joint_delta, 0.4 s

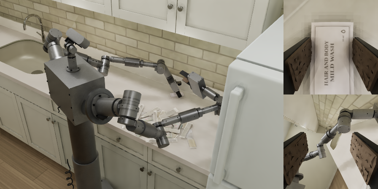R joints 144 -108 -33 -64 66 109 -14, 566 -141 330, 2 100 1, 42 0 -91, 51. L joints 16 109 -68 -25 -27 56 -16, 744 74 19, 42 -20 -88, -43 -90 0, 46. Camera -553 -1268 1275, 48 67 -56, 81 -59 0

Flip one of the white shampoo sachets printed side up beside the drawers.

R500499497502498500498499 L502501500503500492506496
